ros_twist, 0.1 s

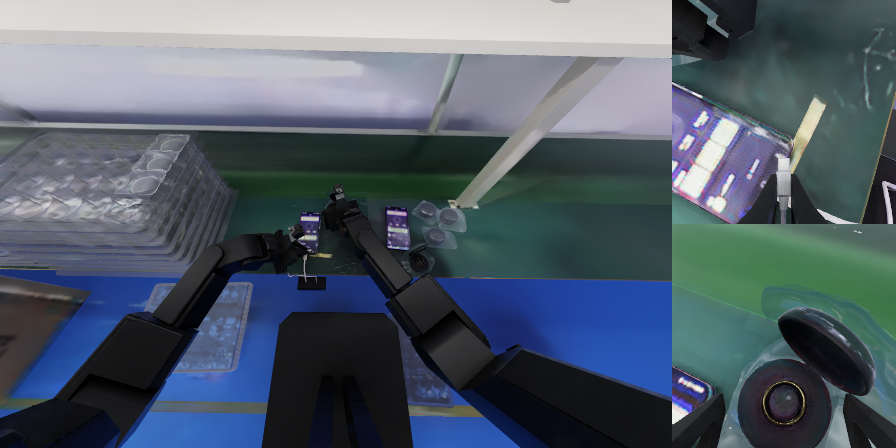R 584 26 28, 74 32 -60, 39 -92 0, 71. L 422 117 42, 29 -64 -71, -91 -42 0, 8. Base. Camera 218 26 569, 49 0 -87, 1 -100 1

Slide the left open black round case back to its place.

right_twist: {linear: {x: -0.001, y: -0.001, z: -0.004}, angular: {x: -0.03, y: 0.02, z: -0.01}}
right_gripper: {position: 0.072}
left_twist: {linear: {x: 0.000, y: 0.000, z: 0.000}, angular: {x: 0.00, y: 0.00, z: 0.00}}
left_gripper: {position: 0.000}
cmd_vel: {linear: {x: 0.000, y: 0.000}, angular: {z: 0.00}}
